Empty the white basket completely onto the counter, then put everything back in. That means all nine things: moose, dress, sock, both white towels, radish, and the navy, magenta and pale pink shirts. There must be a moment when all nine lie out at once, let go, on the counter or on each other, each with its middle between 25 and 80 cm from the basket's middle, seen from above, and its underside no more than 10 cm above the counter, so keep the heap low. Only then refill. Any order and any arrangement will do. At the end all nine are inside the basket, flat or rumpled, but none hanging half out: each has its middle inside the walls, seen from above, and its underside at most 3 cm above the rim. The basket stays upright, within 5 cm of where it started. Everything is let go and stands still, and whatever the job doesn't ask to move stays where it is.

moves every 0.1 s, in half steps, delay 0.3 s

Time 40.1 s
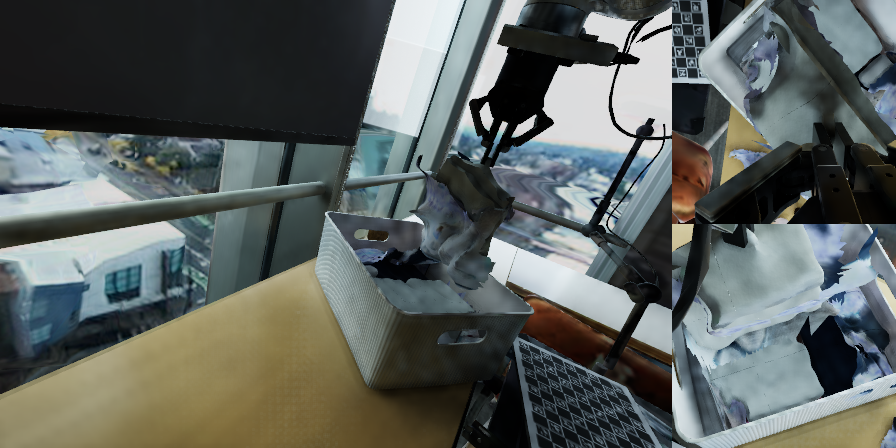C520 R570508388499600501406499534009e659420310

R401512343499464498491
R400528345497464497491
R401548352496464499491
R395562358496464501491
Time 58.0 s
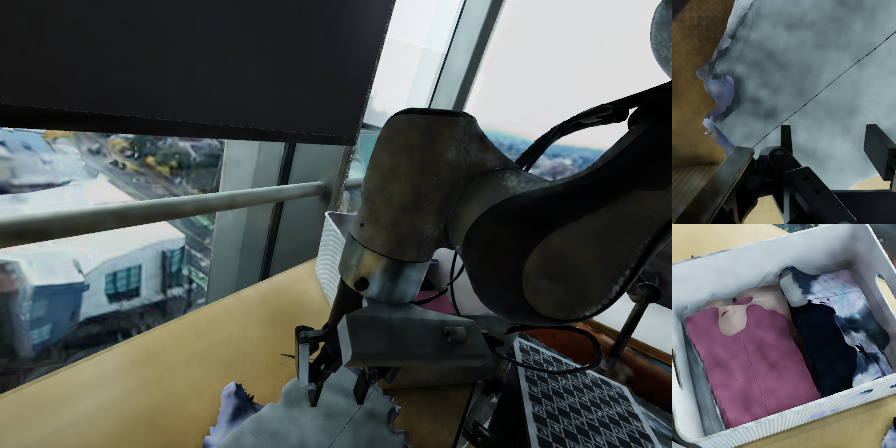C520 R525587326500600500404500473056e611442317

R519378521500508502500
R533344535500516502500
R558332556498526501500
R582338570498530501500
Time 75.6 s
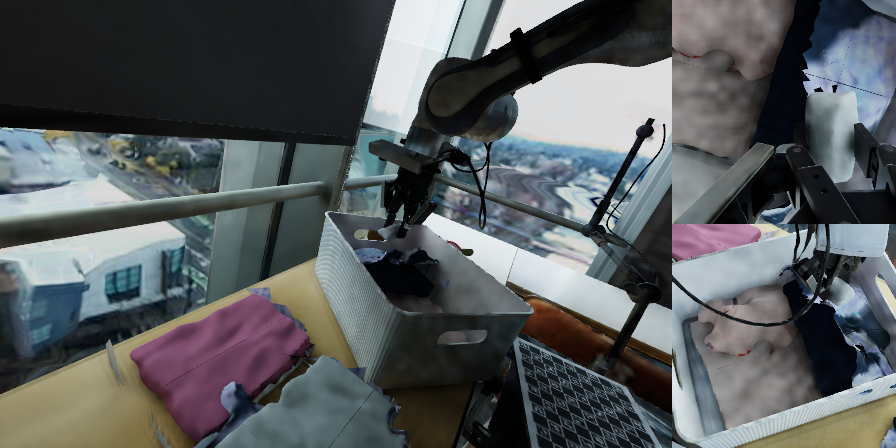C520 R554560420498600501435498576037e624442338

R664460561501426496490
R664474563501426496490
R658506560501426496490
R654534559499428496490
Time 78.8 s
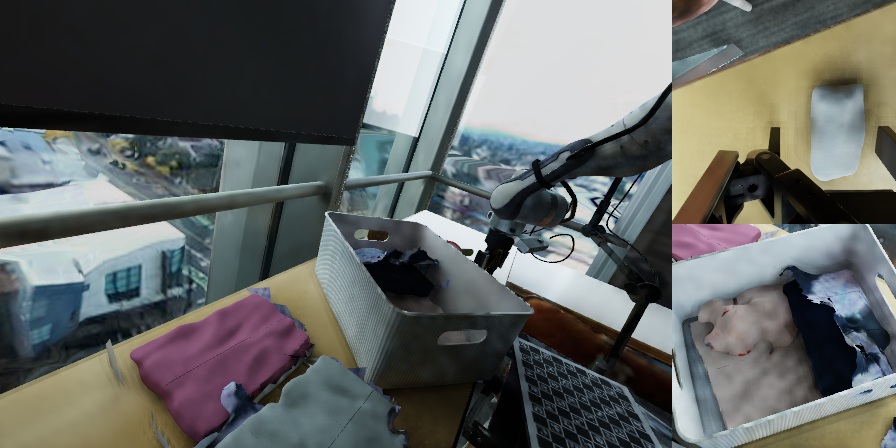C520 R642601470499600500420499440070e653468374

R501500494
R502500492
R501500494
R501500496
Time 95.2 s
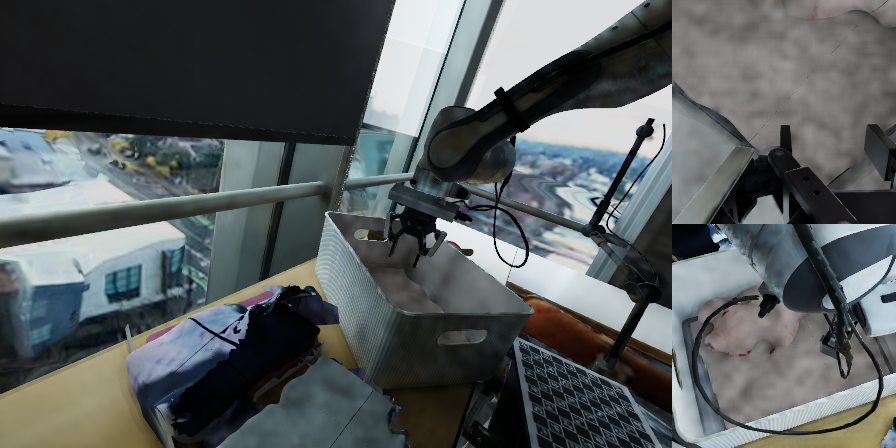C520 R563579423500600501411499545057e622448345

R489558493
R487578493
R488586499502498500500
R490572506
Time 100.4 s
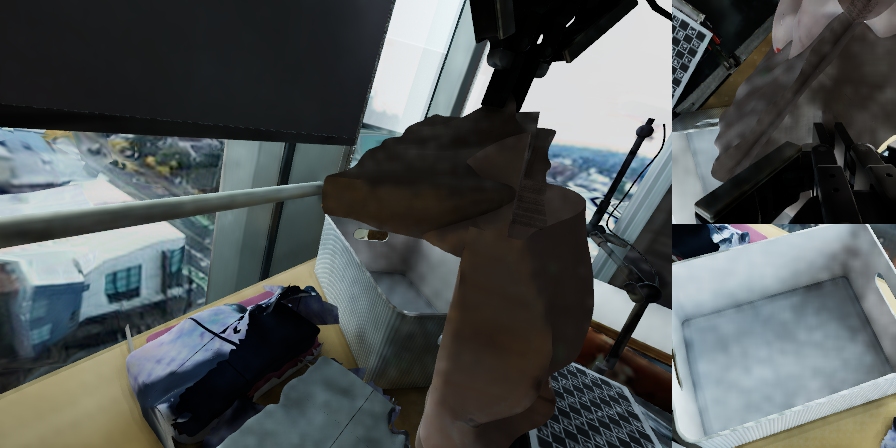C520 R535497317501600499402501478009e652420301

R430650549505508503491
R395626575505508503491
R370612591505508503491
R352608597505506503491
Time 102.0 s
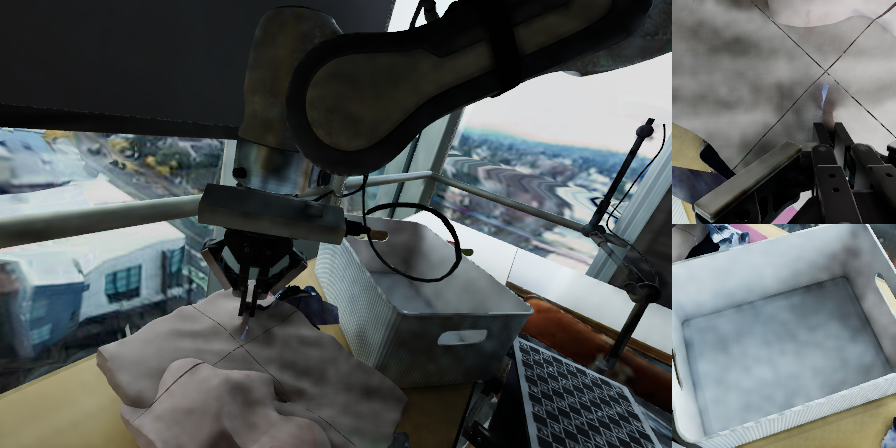C520 R491575341501600497402501482009e598461322

R488500505510498502540
R492502506508498502532
R493502504508498502522
R495504503508498502513
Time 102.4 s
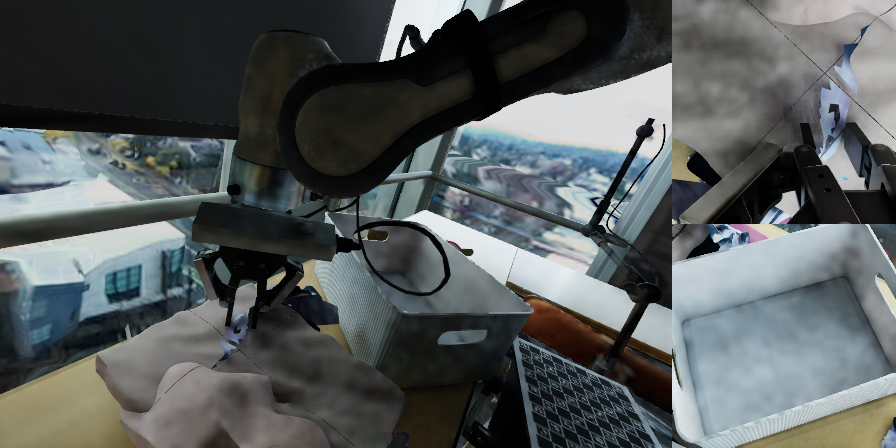C520 R490578341500600496402500482034e597464323

R498504501506500500500
R500504500
hold
hold
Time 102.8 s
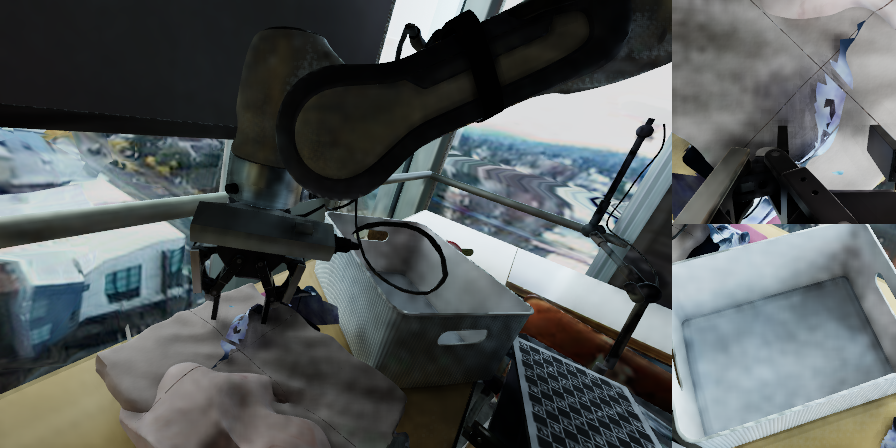C520 R489578342500600499402499480060e596464322

hold
hold
R500464500
R498428500
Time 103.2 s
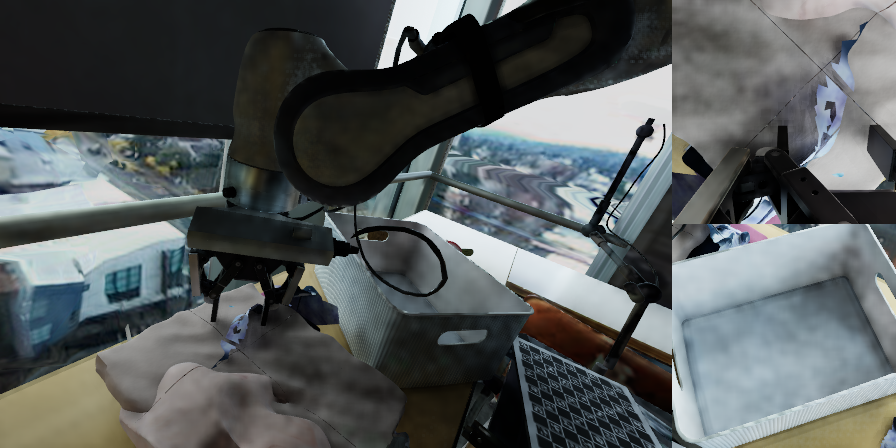C520 R489579342500600500402500480060e596464321

R502414499
R509410496
R515434491
R517460490
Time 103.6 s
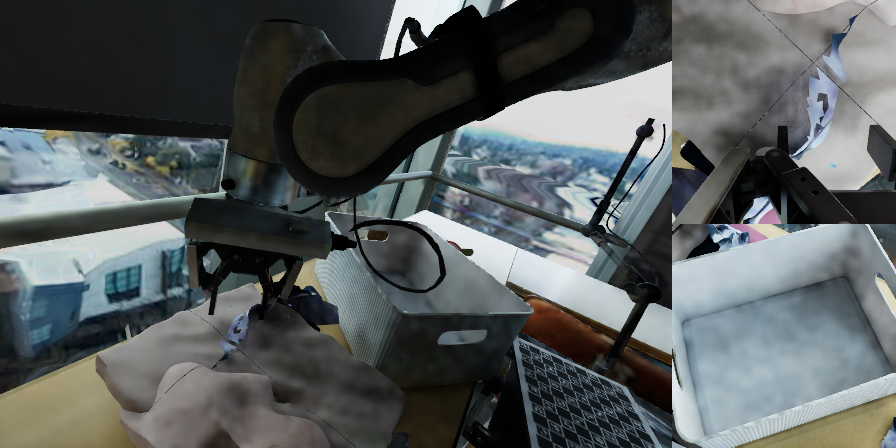C520 R487575343499600501402499481060e596463321

R517482488
R518494486
R516494487
R511494490
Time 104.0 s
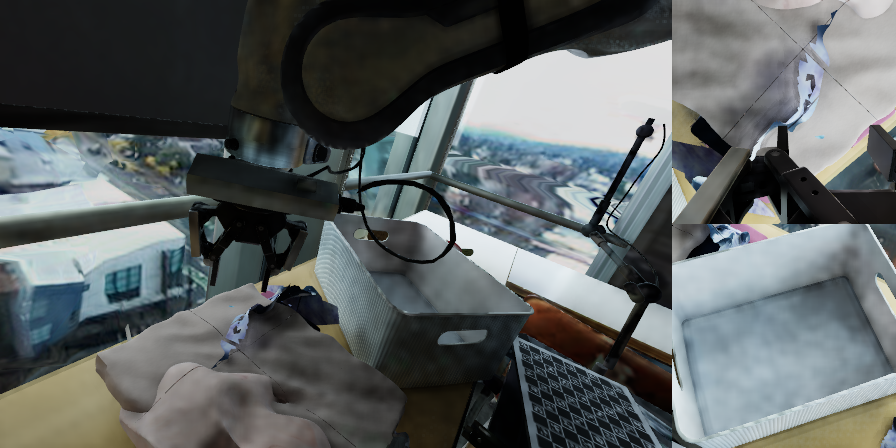C520 R487566344498600502402499481060e598459321

R508494494
R507494496
R507496498
R504498499
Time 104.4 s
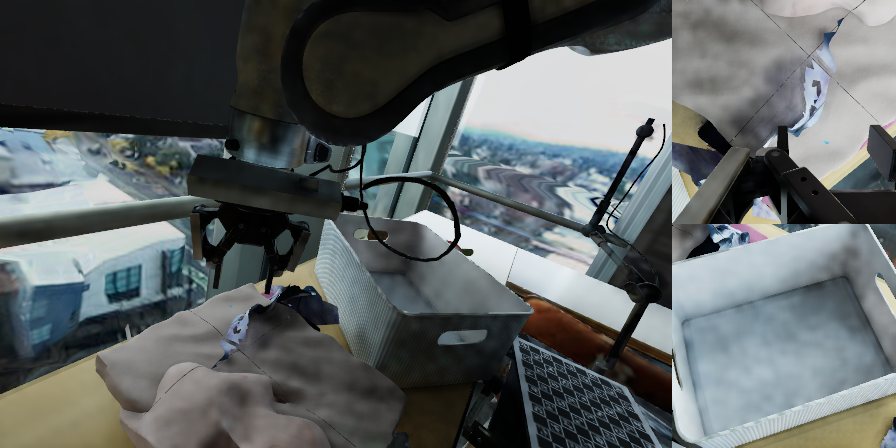C520 R488566343500600501402500481060e599459321

hold
hold
hold
hold
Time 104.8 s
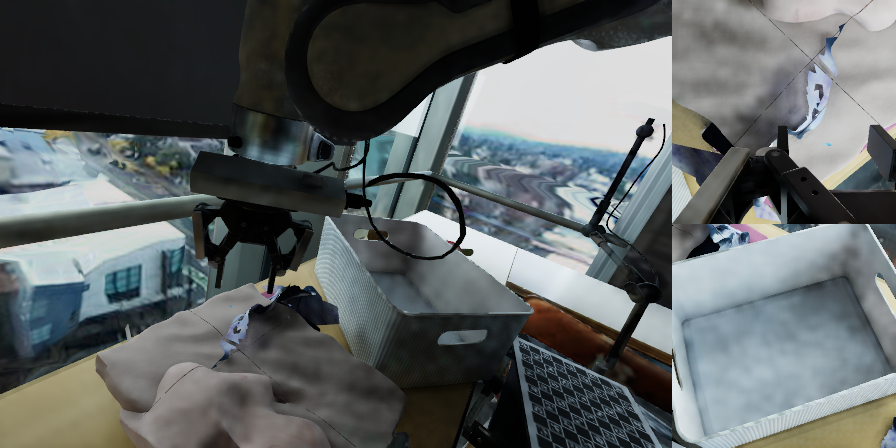C520 R489565342500600501402501481060e599458320

hold
hold
hold
hold
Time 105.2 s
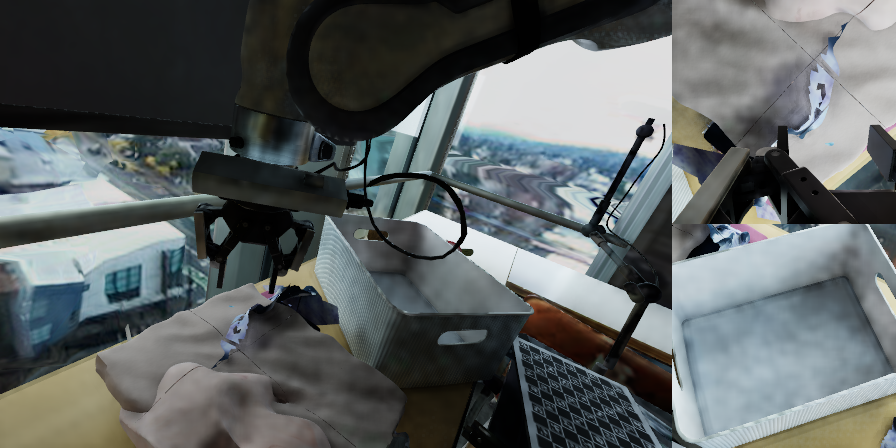C520 R489565342501600500402501482060e599458321

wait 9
R508530500
R517560498
R519580499500498500500
R516588500
R510572502
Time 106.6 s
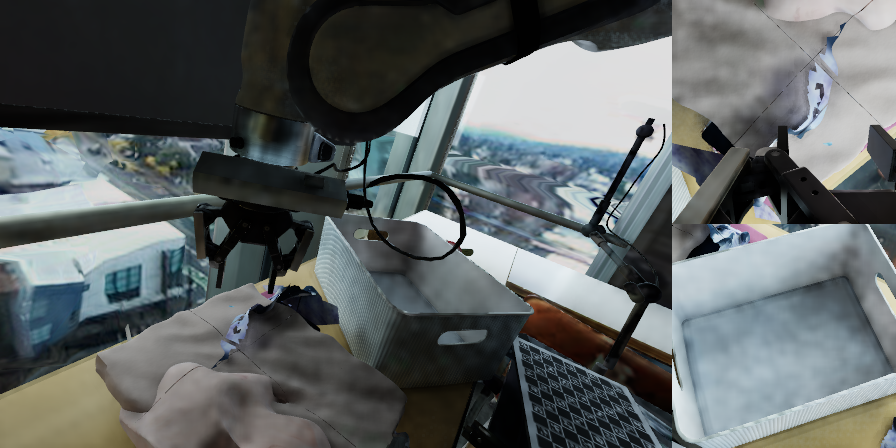C520 R489566342500600500402500481060e599458321

R503552503
R501536504
R499528506
R499520506502498500460
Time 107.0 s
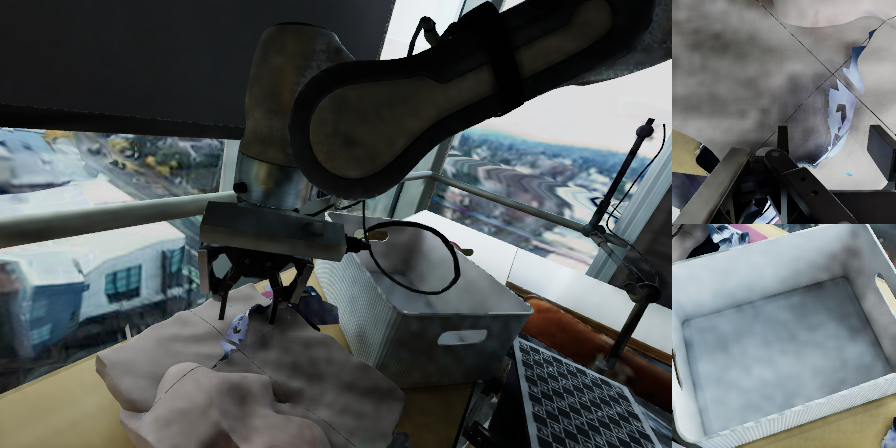C520 R492578341500600499402500481060e598461322

R500520506502498499460
R500520506502500499460
R502524507502500499460
R503526505502500499462
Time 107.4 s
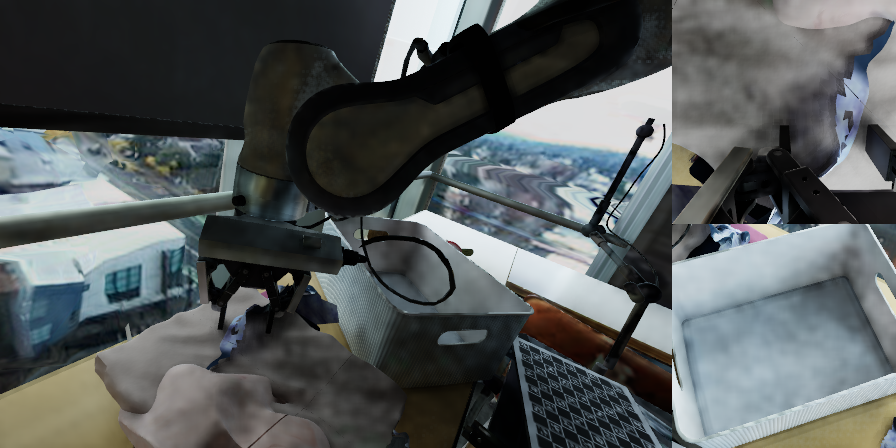C520 R491580341499600499402499480053e597462322

R503528505502500499472
R503530503502500499482
R508530502503500497491
R508530502503500497491
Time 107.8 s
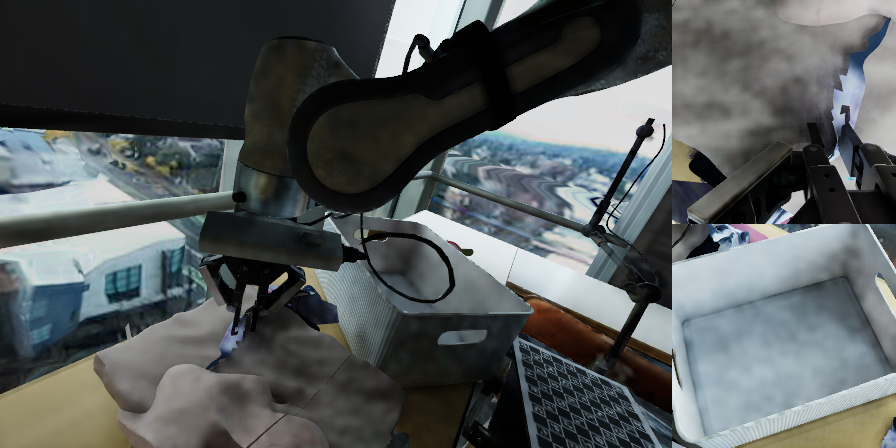C520 R491579342499600499402498480014e597462322

R508530502503500497491
R508530502
R508530502
R508504502
R506478501
R506428501
R504380501
R506334500
R508306500
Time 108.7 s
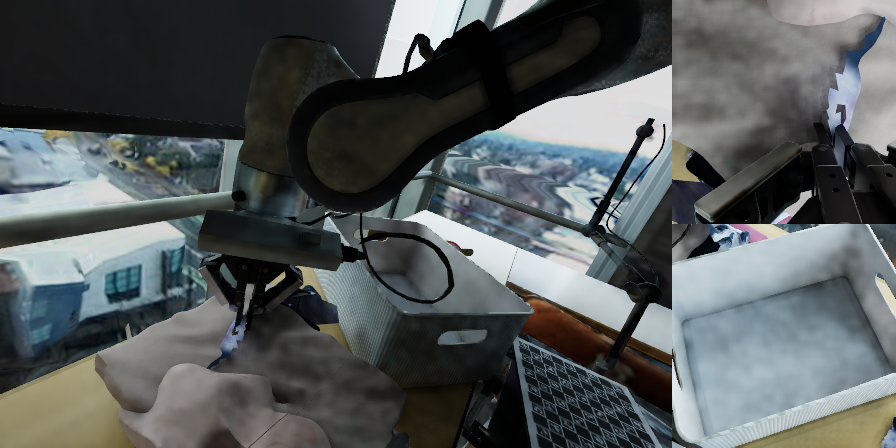C520 R490579342498600499402498480009e598461322

R521300507
R533306515
R545316526
R551324533
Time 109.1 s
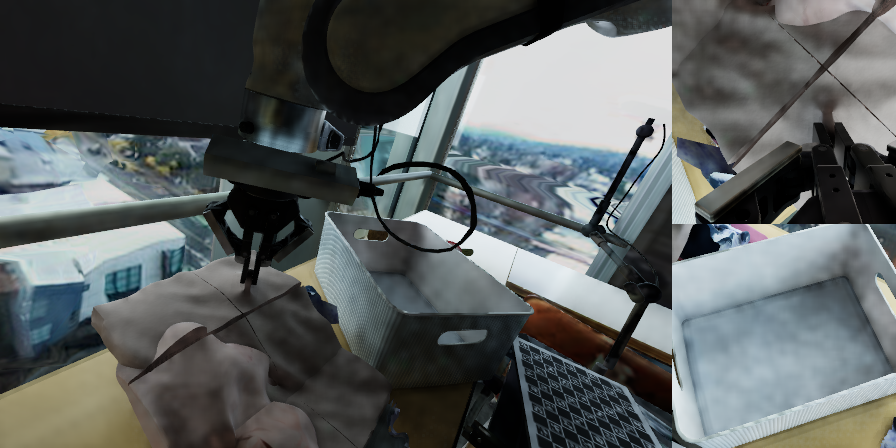C520 R490558342498600500402498480009e603453320

R555326536499498496491
R556326539
R556326539499492496491
R554328540499488496491
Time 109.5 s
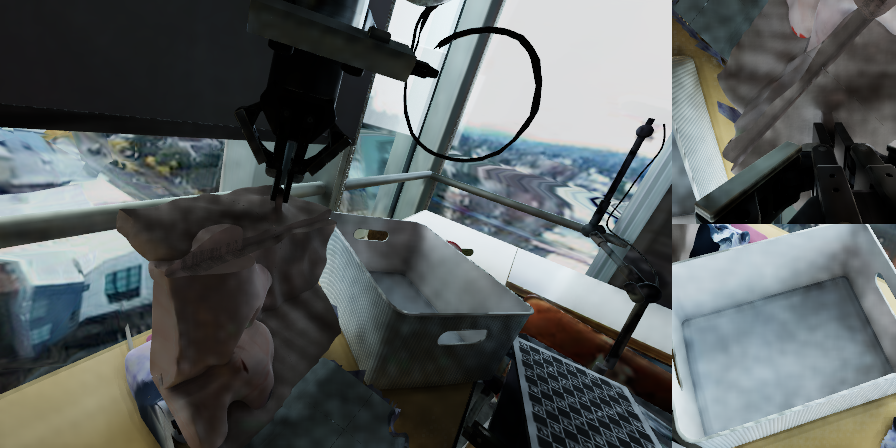C520 R494530346498600501402498480009e611443319

R573340555499486498491
R592352568499484498491
R620382590499484498491
R639406603499484498491
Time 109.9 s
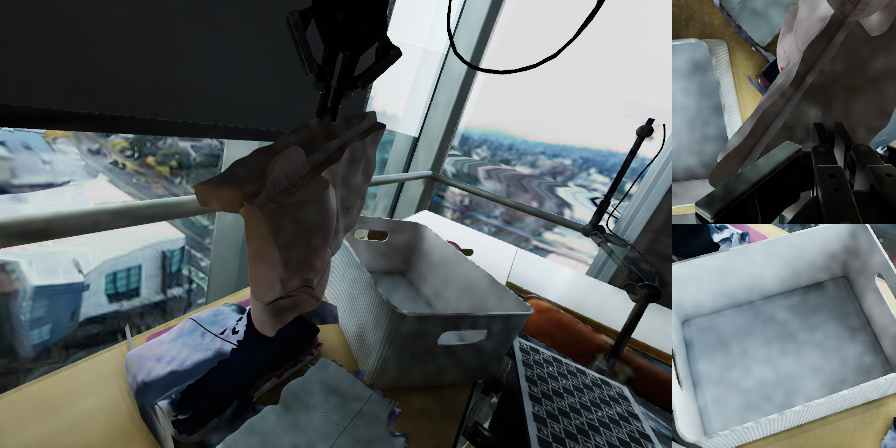C520 R502504352499600501403499475009e619437318

R643444606499486498491
R640476601499486496491
R636510592499488496491
R631534586499490496491
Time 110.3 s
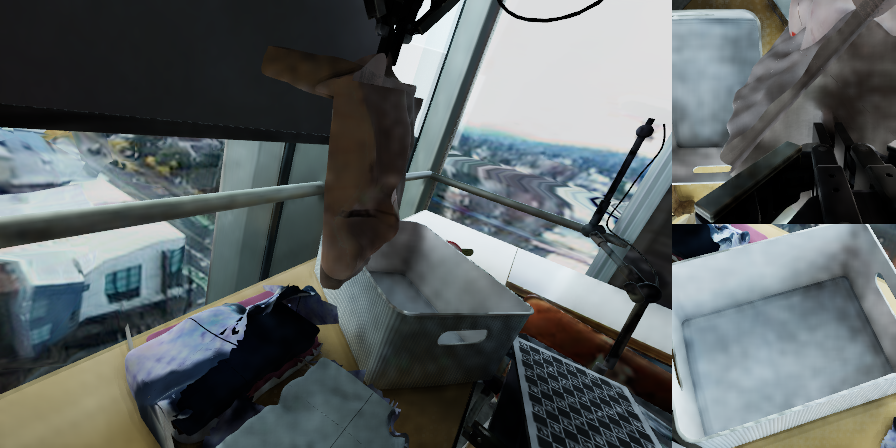C520 R518486366498600500406498467009e628431319

R617574575500494498491
R608604564
R577634538
R552650515
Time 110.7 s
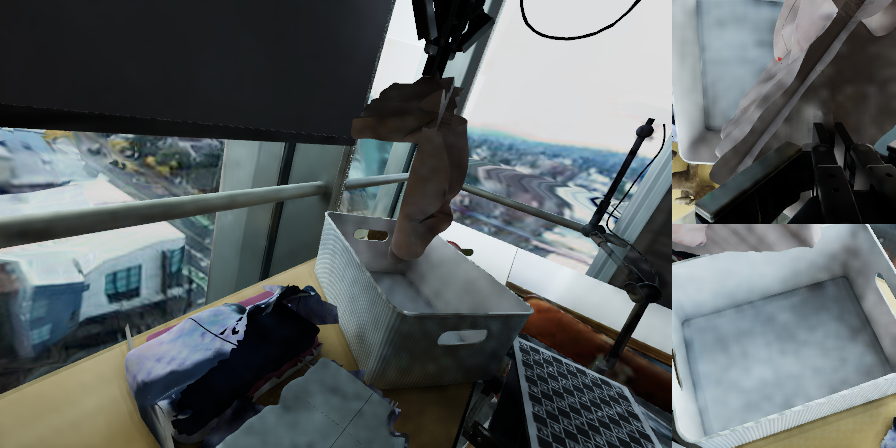C520 R537486382500600500408500461009e637427319

R546644489501528502491
R552634474501554502491
R583596457501586502491
R611564445503604503491
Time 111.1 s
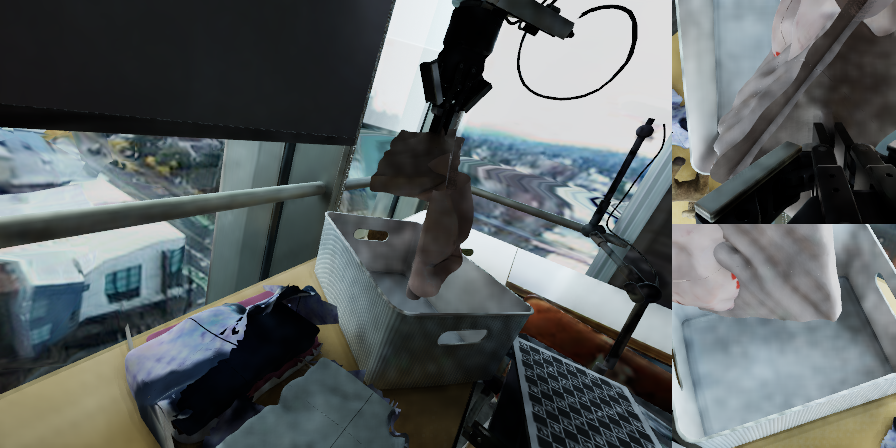C520 R547506390501600500408500460009e642425319

R629538435503616503491
R641526430505620503491
R628552443505592503491
R612584458505560503491
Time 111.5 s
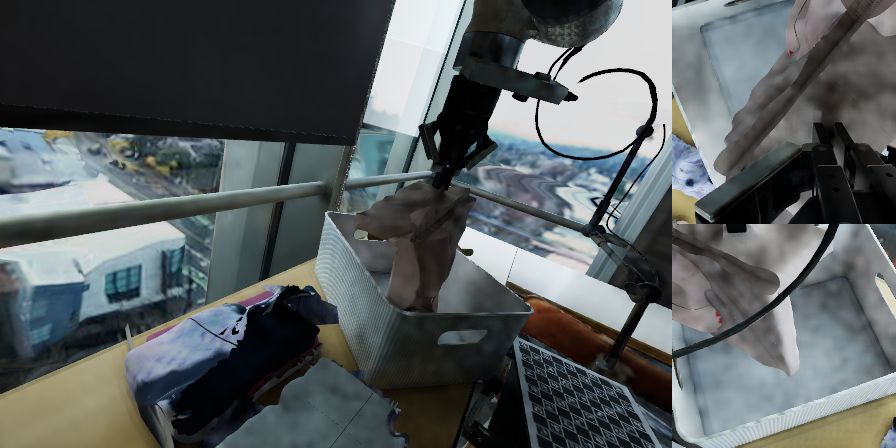C520 R557525385501600499400501497009e646423316

R567612511503534503491
R529626559501520502491
R488618613502514500491
R459614648500510500491
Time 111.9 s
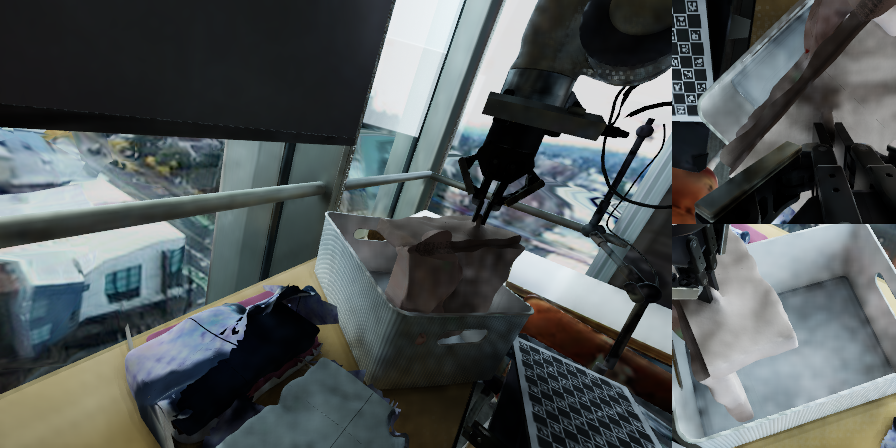C520 R573535378501600500407501537009e656420309

R439612670
R428612682
R426614682
R427616676
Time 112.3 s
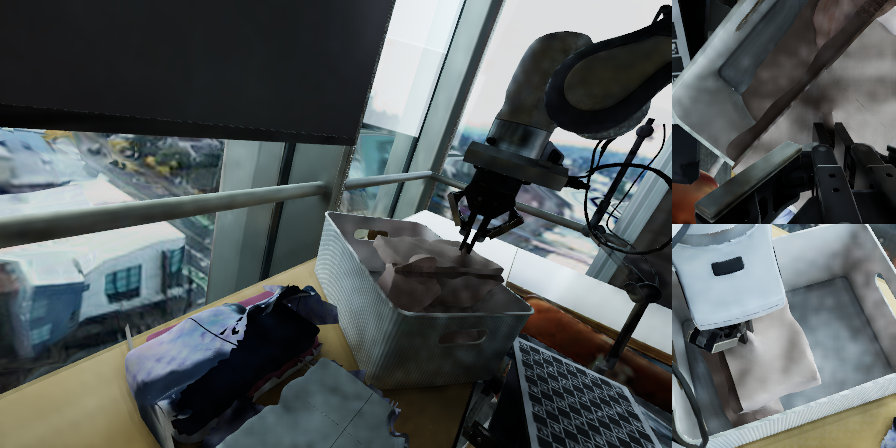C520 R576551389499600501410499544009e648424318

R437622645
R448626619
R464622580
R478618548
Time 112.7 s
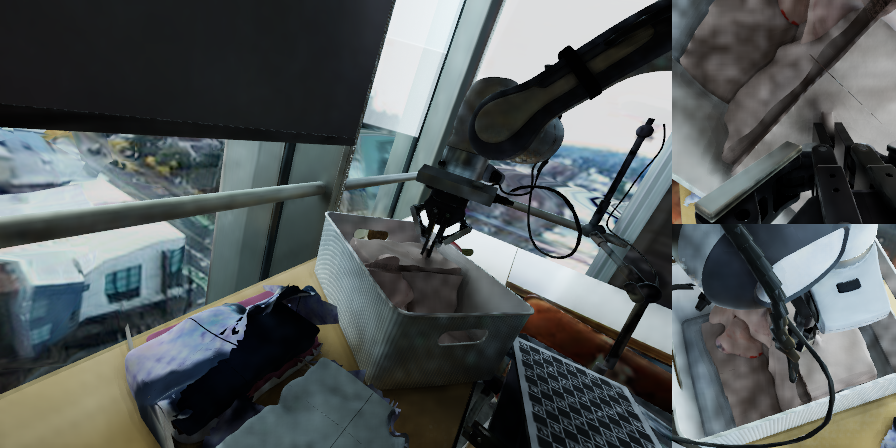C520 R568567412499600500411499545009e633436336

R485598527
R487576517
R488544516500498498540
R488520516502498499540
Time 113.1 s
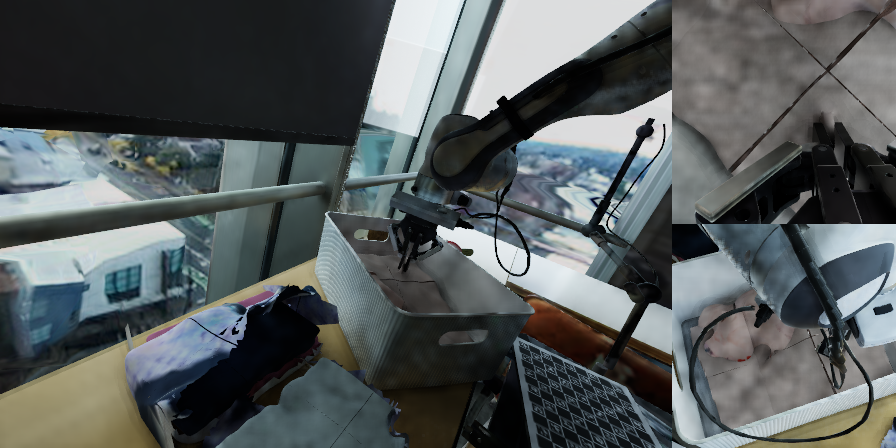C520 R564585422499600500411500545009e624449347

R490506516502498500540
R490500514502498500540
R491500512500498500531
R493500513500498500522
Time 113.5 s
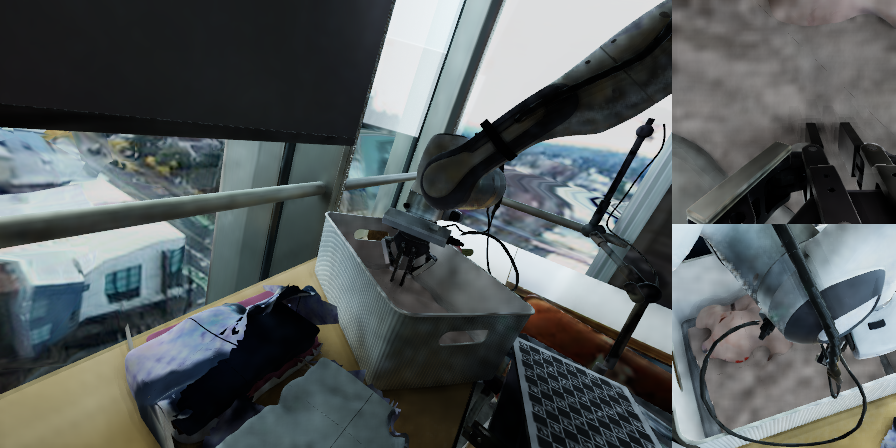C520 R564592422500600500411500545025e621454350

R493502511500498498513
R497504505
R500504502
R502504499
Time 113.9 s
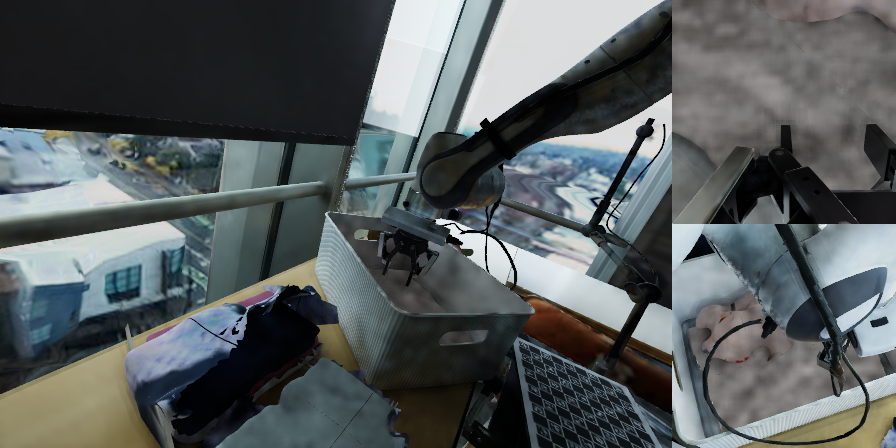C520 R563592423499600501410499544058e621454350

hold
R504498499
R504496499
R502496500
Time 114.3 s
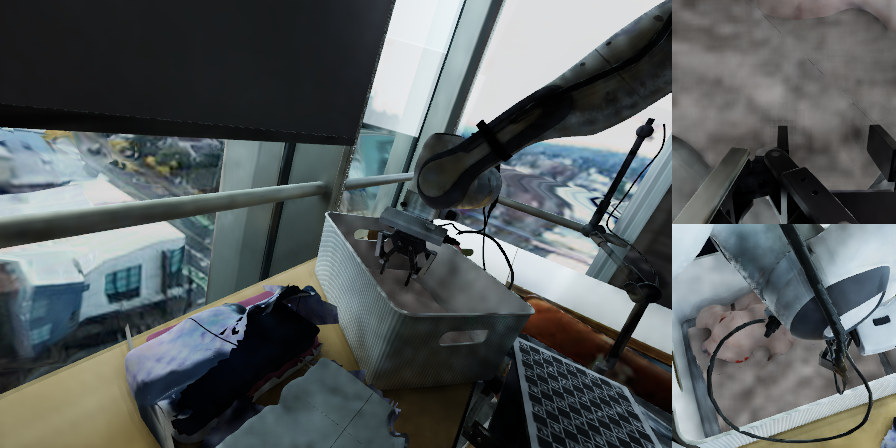C520 R562593424499600500410499544060e620455351

hold
hold
hold
hold
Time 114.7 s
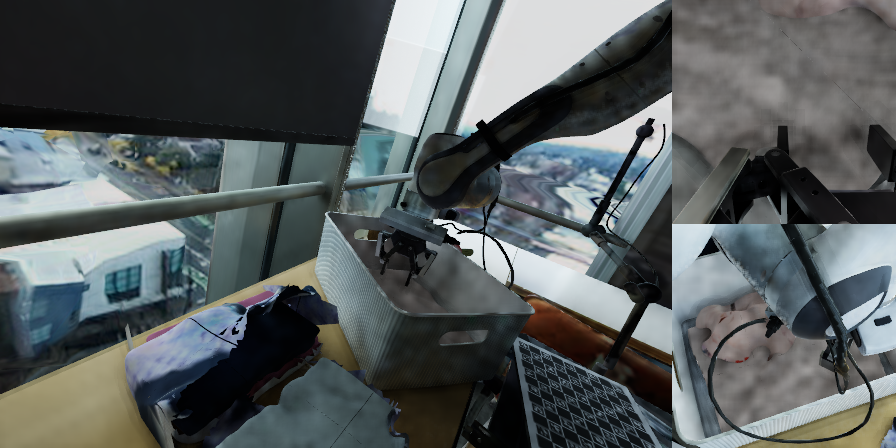C520 R562593424500600500410500544060e620455351

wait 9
R496460491
R491420485500498500500
R469384459500464502500
R450362434500432502500
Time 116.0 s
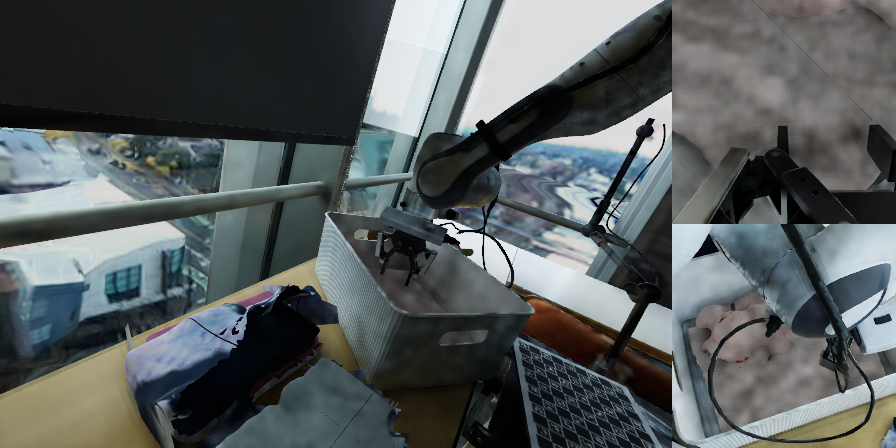C520 R562592424500600500410500544060e620455350

R434360407500406502500
R428366391500394502500
R426378385500390500500
R428388385498388500500
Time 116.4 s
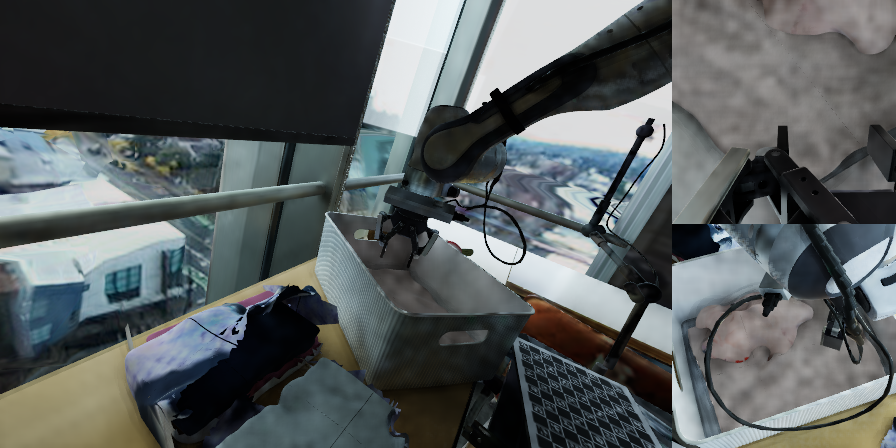C520 R556577420500600501403500525060e623448345

R420408381498386500500
R414426380498386501500
R405462375500384502500
R395492375500384502500
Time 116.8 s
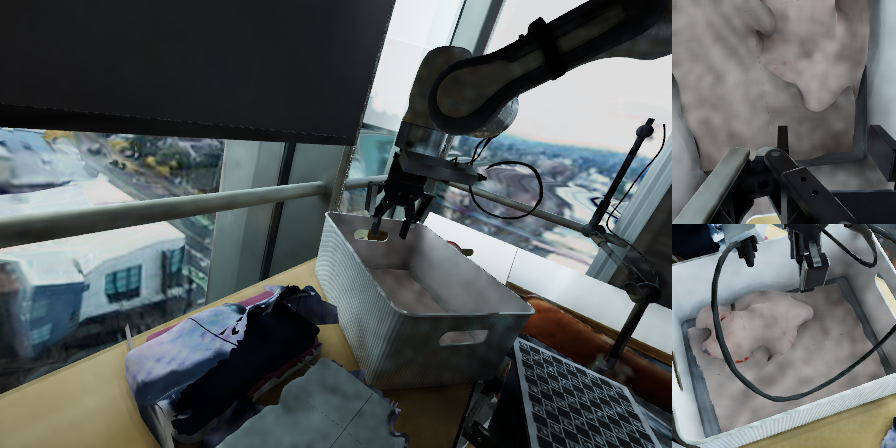C520 R544558404500600501404500471060e626439337

R394534379500386502500
R392564387498386501500
R390592396498386501500
R385608406497388503500
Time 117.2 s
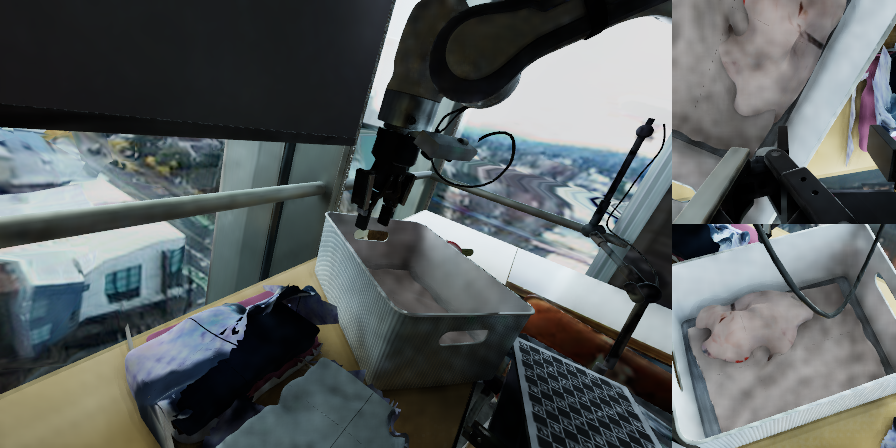C520 R530550384500600501436501423060e625437331

R390608421497398505500
R396598431497410505500
R413576452496430507500
R426554467496448507500
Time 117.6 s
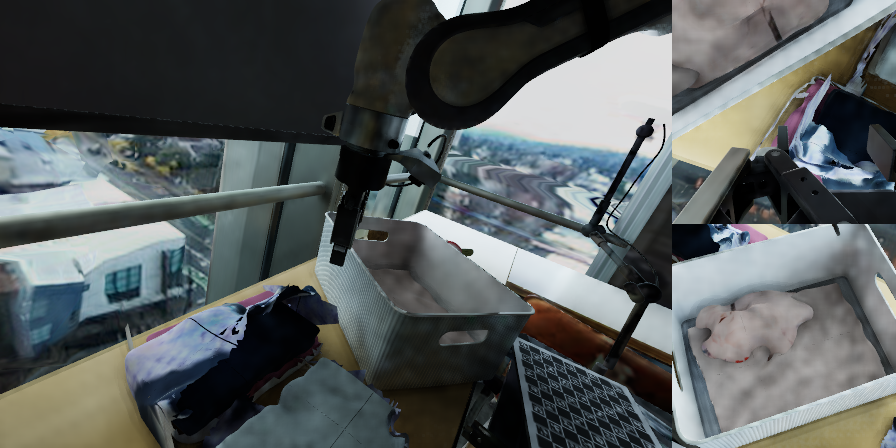C520 R518560366503600501489501401060e618442331

R444532484496468507500
R458518496496482507500
R467510502498490508500
R473506501498494508500
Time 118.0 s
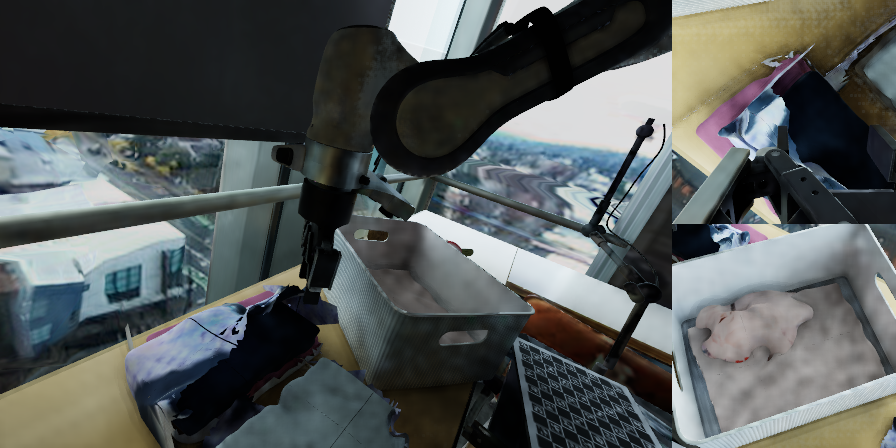C520 R510571357503600501523500403060e611450333

R475506500499494506500
R476508498497496505500
R478508499497496505500
R484510500
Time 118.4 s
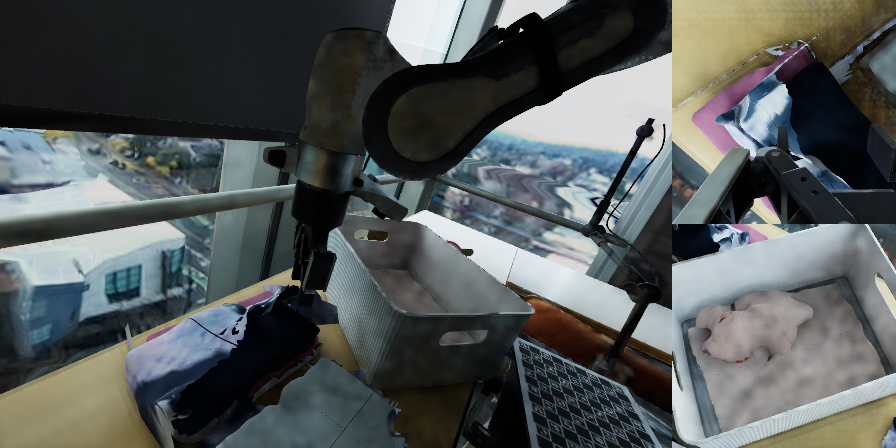C520 R508572357503600501527500404060e609452333

R490508500
R496504499
hold
R502496500
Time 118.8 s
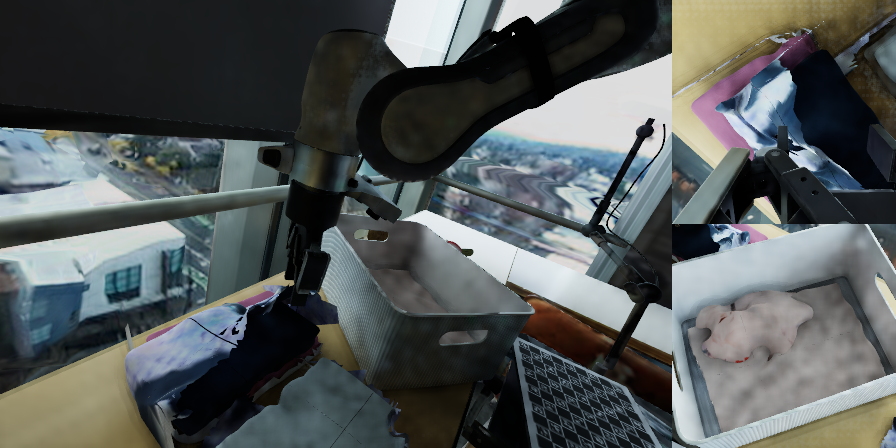C520 R505573357501600500529500404060e608453334

R504494501
R504496499
R504496499
R505498497
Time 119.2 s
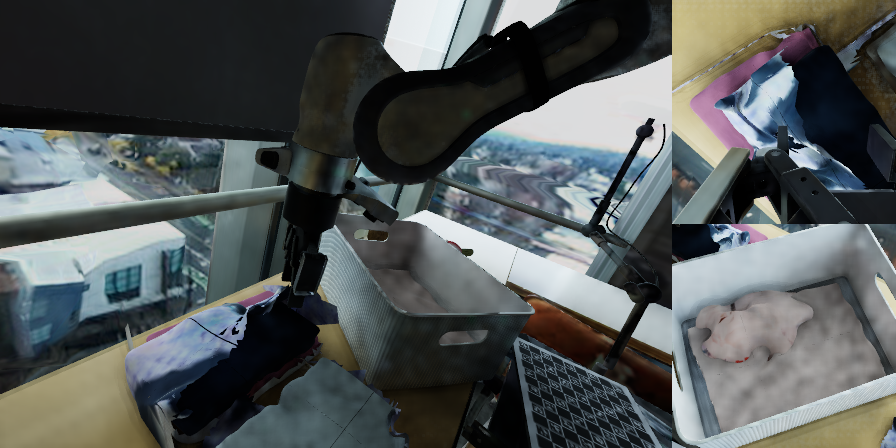C520 R505573357500600500530500404060e608454334

R505498497
R505498497
R505498497
R505498497
R505498497
R505498497
R505498497
R504498499
R504498499
R503528497
R501556496500502500500
R497576497
R491588502502504500500
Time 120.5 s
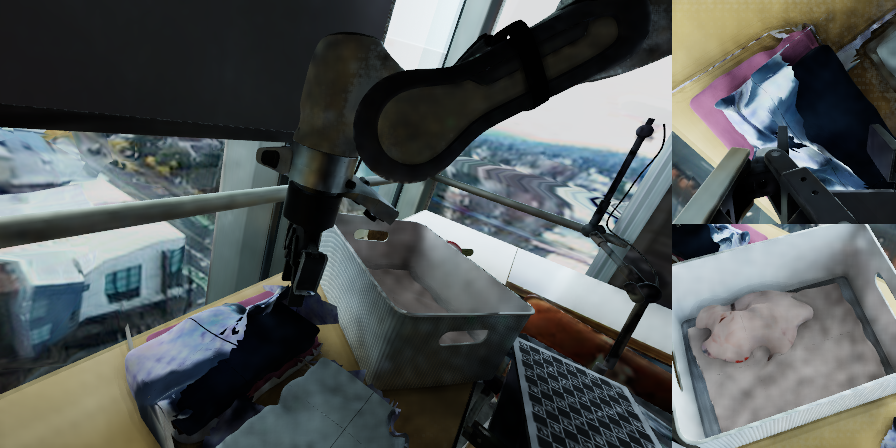C520 R505573357500600499529499404060e608454335

R486580505504504501500
R484564506504504501500
R482548508505504503500
R479538511505504503500
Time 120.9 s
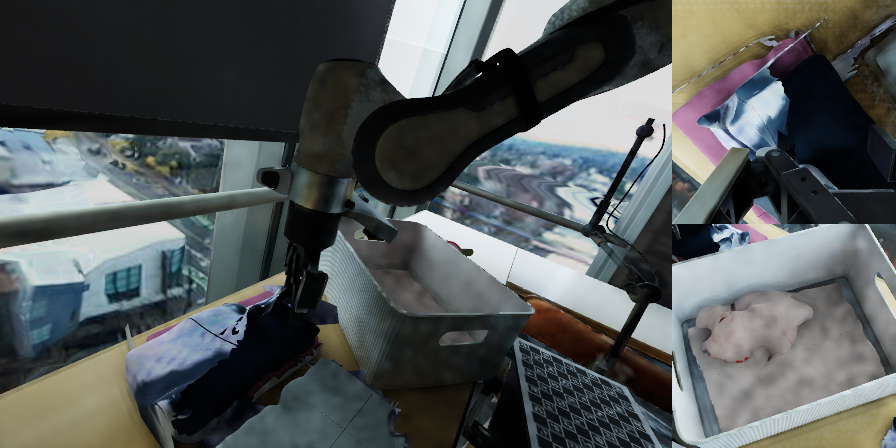C520 R507581355501600497529497404060e607456335

R478530513507504504460
R479528511508504502460
R479524511508504502460
R481524510506504501460
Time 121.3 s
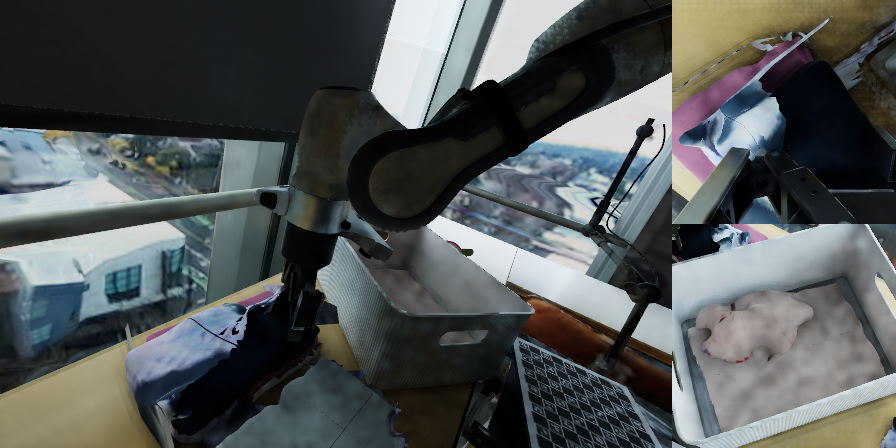C520 R507587355501600496529496404059e605459336

R484528508506504500462
R486528507506504500472
R486530505506504500482
R486528505506504500491
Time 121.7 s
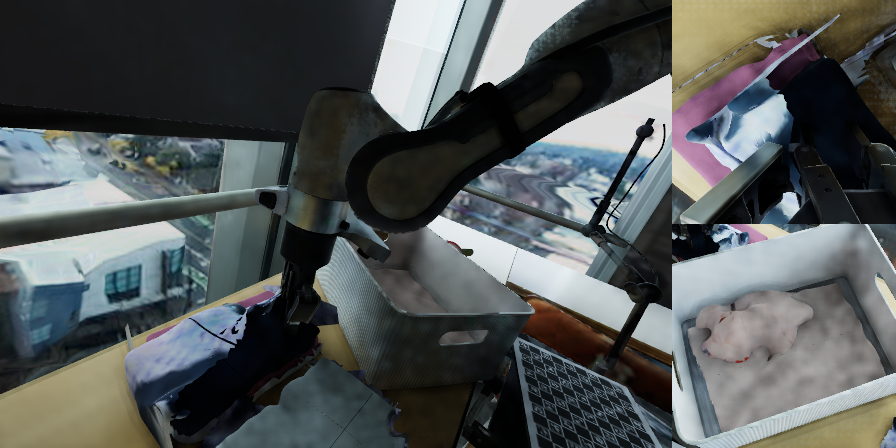C520 R506587355500600497529497404024e605460336

R486528505506504500491
R486528505504502499491
R486528505
R486526505
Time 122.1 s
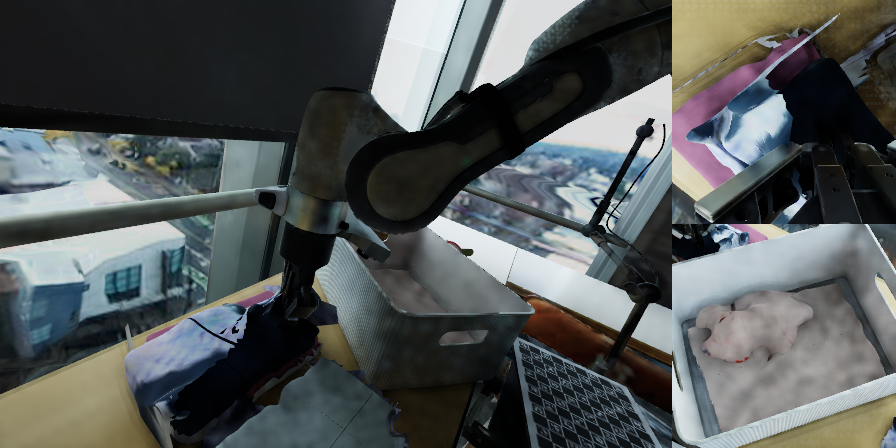C520 R506587355500600498529498404009e605460336

R486526505
R491500504
R495472503
R502420507
R508368508
R517322516
R525294523
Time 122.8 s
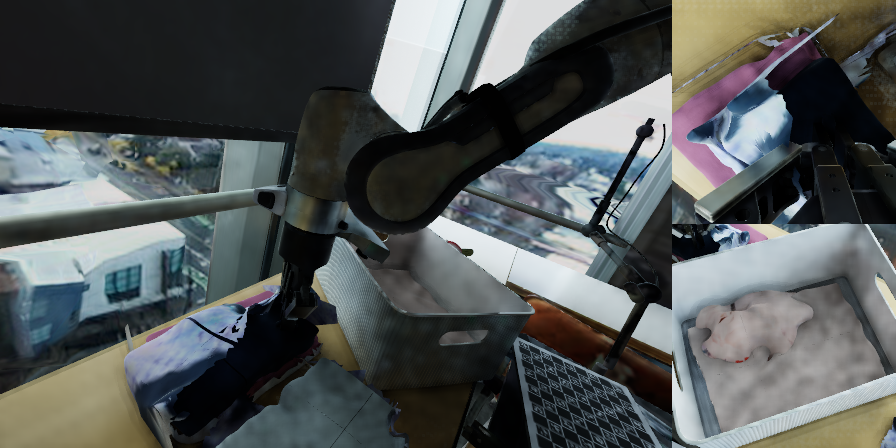C520 R506586356500600498529498404009e605459335

R534288527
R538292530
R536300528
R533304527
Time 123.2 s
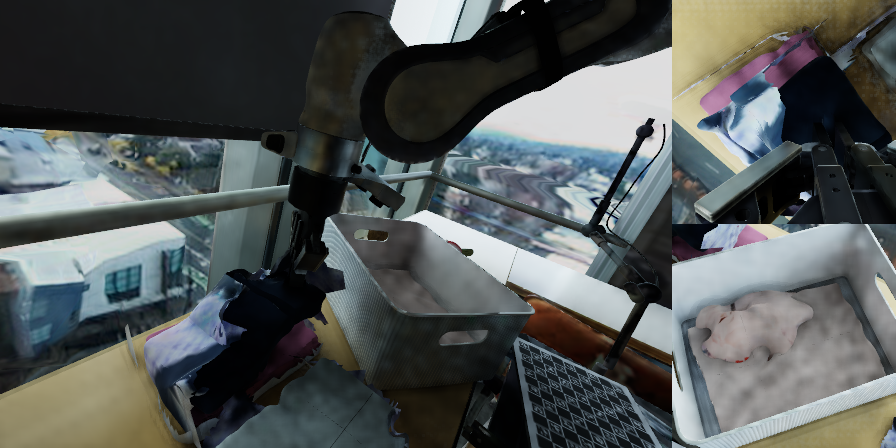C520 R505564358500600500527500404009e611450332

R532310537498514501491
R535312550498528501491
R551334579498544501491
R563354604498556501491
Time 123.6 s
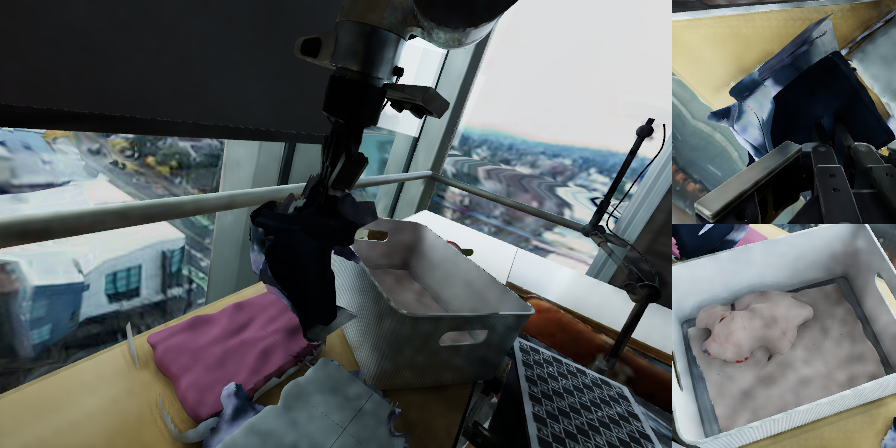C520 R510534363500600501526500403009e621439328

R577398630498564501491
R587434647498566501491
R591478655498568500491
R591510655496568499491
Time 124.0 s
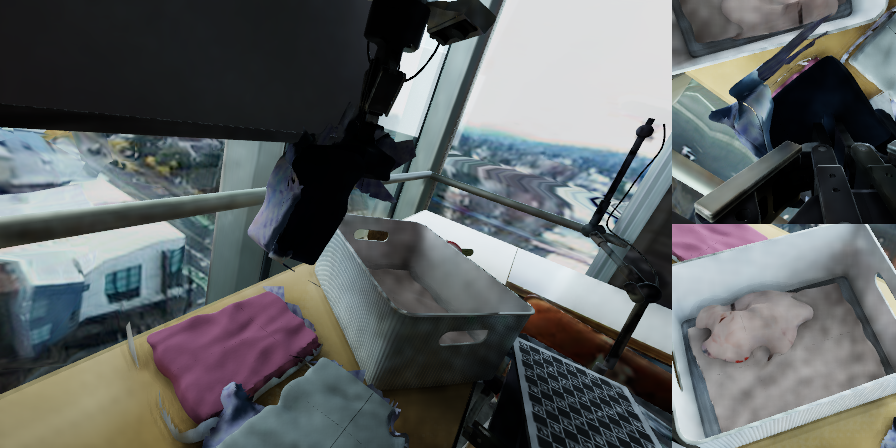C520 R518510374500600501506501400009e627434327

R579554637496548501491
R567590620498530501491
R540634588497516503491
R524666560499508504491
